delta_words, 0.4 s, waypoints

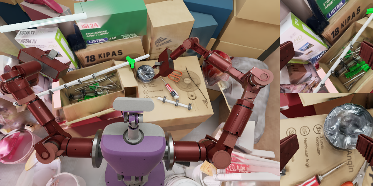R 114 845 631, -51 86 0, 1 0 100, 81. L -384 574 509, 4 61 79, 84 40 -35, 92. Camera 1027, 1 88 48, 100 -1 0

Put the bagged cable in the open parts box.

R left 27 down 23 away 27 tipnear 2 ccw 5 tipleft 3 close 1 L right 0
